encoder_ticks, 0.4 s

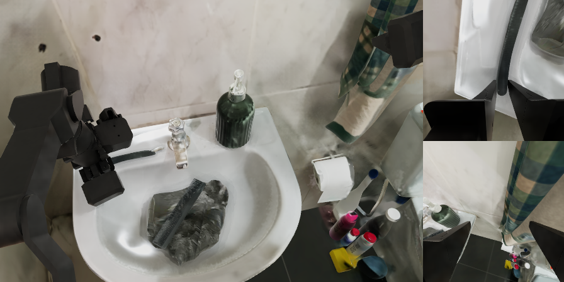R joints -1 71 72 -45 0 0, 351 -314 264, 73 -1 -69, -1 -100 -1, 86. L joints -14 139 118 -55 1 76, 512 183 19, 23 -8 -97, -97 -1 -23, 14. Camera 131 131 579, 48 -26 -84, -47 -88 0
2042,2853,2872,1537,2048,2052,86,1894,3630,3388,1424,2059,2913,14

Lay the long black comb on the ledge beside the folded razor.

2042,2853,2872,1537,2048,2052,86,1894,3632,3385,1429,2059,2913,25
